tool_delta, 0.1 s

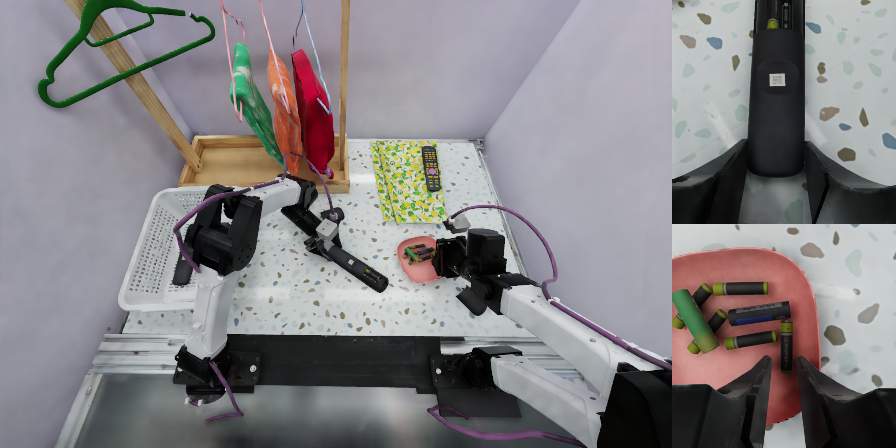R 300 672 243, -11 75 65, 99 0 17, 20. L -1 684 274, 74 44 -52, -56 -2 -83, 46. Camera 703, 0 88 47, 100 0 0

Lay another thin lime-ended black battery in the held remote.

R494501502499497500499 L500500500500500500454
